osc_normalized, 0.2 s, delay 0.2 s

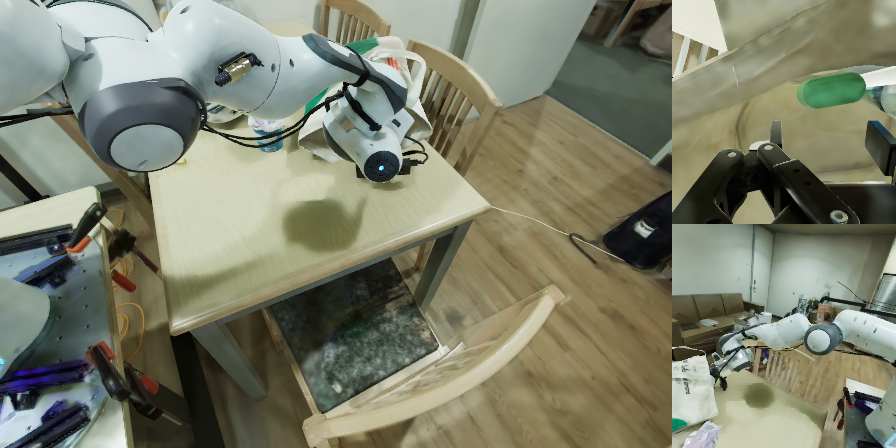R 846 222 66, 51 80 -32, -86 49 -15, 63. Camera 361 -421 590, 31 55 -78, 87 -49 0

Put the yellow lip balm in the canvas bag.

[-0.093, -0.164, 0.024, -0.040, 0.072, -0.015, -0.44]
